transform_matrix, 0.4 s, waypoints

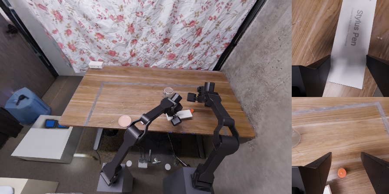R 509 -317 139, 62 -8 -78, -13 -99 0, 49. L 395 -129 67, 23 -34 -91, -90 -44 -6, 54. Camera -61 68 856, 62 1 -79, 4 -100 3
right matrix: 0.772 -0.127 0.623 0.509 -0.097 -0.992 -0.082 -0.317 0.628 0.003 -0.778 0.139; gripper: 0.049
left matrix: 0.377 -0.898 0.228 0.395 -0.831 -0.437 -0.344 -0.129 0.409 -0.060 -0.911 0.067; gripper: 0.054

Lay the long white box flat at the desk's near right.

right matrix: 0.773 -0.127 0.622 0.509 -0.097 -0.992 -0.082 -0.317 0.627 0.003 -0.779 0.139; gripper: 0.050
left matrix: 0.408 -0.875 0.260 0.362 -0.798 -0.480 -0.364 -0.221 0.444 -0.059 -0.894 0.040; gripper: 0.015
